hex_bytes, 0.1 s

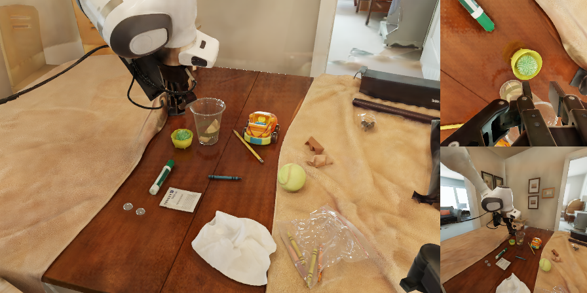R -103 439 792, -7 93 36, -56 -33 76, 26. Camera 595, 0 58 82, 100 0 0

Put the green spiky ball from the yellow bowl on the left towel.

7ED81181E7F57FA802B3A
